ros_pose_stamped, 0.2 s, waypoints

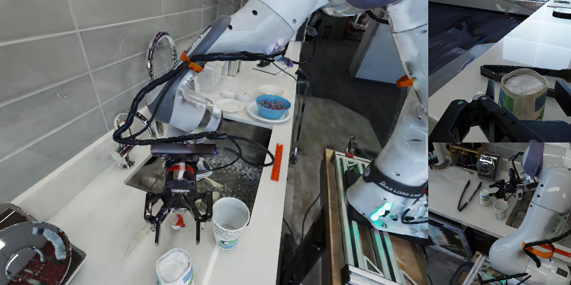R 439 386 296, -44 87 -22, 89 46 2, 72. Camera 321 553 692, 27 -75 -61, -92 -38 6
pose: {position: {x: 0.4390, y: 0.3860, z: 0.2964}, orientation: {x: -0.400, y: -0.672, z: -0.332, w: 0.528}}
gripper: {position: 0.0720}

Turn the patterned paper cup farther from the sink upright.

pose: {position: {x: 0.4403, y: 0.3998, z: 0.3028}, orientation: {x: -0.421, y: -0.664, z: -0.329, w: 0.523}}
gripper: {position: 0.0721}
